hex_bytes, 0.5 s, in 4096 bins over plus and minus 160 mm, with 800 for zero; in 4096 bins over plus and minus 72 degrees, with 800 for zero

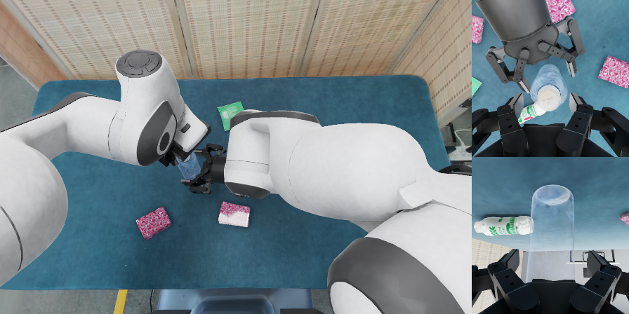R -152 754 279, -83 49 26, -31 -1 -95, 85. L -155 660 288, 0 100 -2, -62 -1 -79, 60. Camera 843, -2 92 38, 100 3 0

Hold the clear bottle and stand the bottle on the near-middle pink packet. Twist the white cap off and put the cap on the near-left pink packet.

8008038078008008000007FF7FF8058008008004B4
